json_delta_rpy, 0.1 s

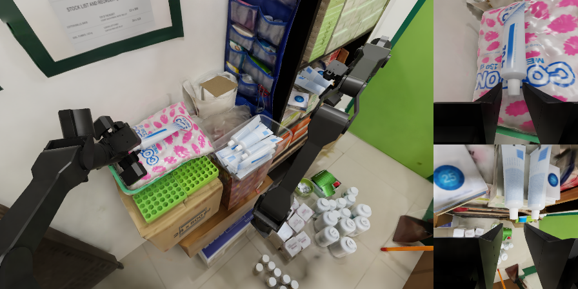R 165 -748 156, 42 -36 -83, 2 -92 40, 29. L 371 -31 178, 39 -61 -69, -88 -2 -48, 29. Camera -65 10 663, 48 -38 -79, -63 -78 0

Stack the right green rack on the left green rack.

{"left": {"grip": 0.32}}
